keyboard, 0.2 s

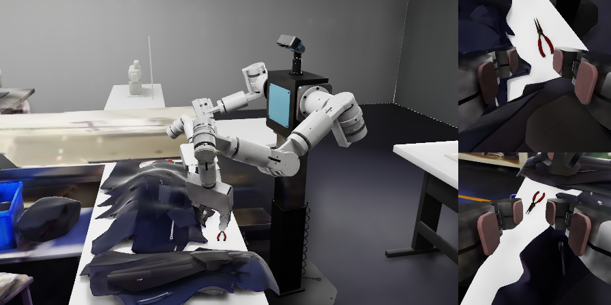R -78 770 1574, 29 53 -79, -94 0 -35, 46. L -59 779 1351, 2 83 55, 91 22 -36, 66. Camera 879, 0 34 94, 100 0 0

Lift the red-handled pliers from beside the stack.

R> x1 L> d11 f8 w8 i7 q8 l3 z6
